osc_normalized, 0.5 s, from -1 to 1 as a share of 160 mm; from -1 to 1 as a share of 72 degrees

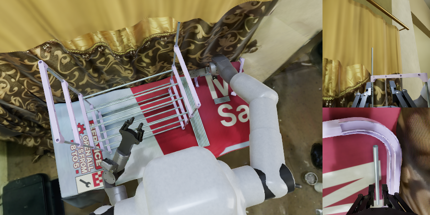R 536 -374 29, 24 -19 -95, 97 -4 25, 14. L 272 96 462, 55 -55 63, -74 -67 7, 31. Camera 121 44 1231, 23 -6 -97, -25 -97 0

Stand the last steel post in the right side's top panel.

[0.014, -0.015, -0.062, 0.000, 0.000, 0.000, 0.64, 0.000, 0.000, 0.000, 0.000, 0.000, 0.000, 0.15]
